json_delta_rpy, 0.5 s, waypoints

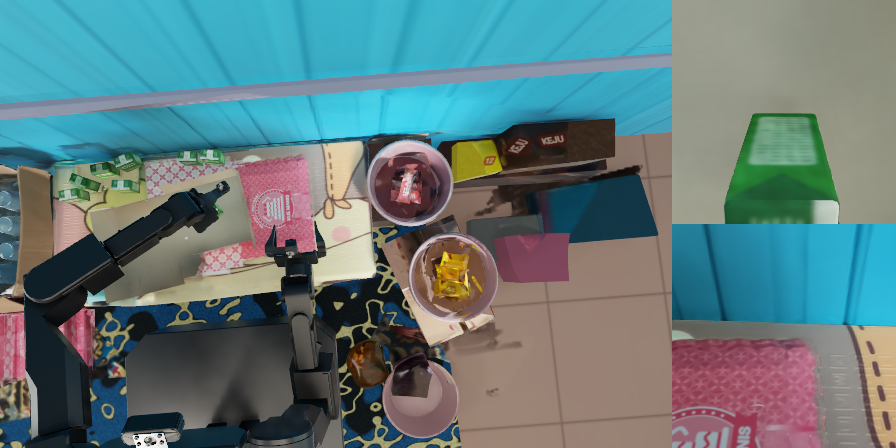R 447 -227 171, 94 1 -34, 2 -100 3, 99. L 517 13 79, 6 -8 -99, -82 -57 0, 25. Camera 342 -328 1377, 9 0 -100, -8 -100 -1

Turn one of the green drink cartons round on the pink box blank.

{"left": {"position": {"x": -1.2, "y": 0.0, "z": -10.0}, "rotation": {"roll": 0.1, "pitch": 0.1, "yaw": -0.4}, "grip": 0.19}}
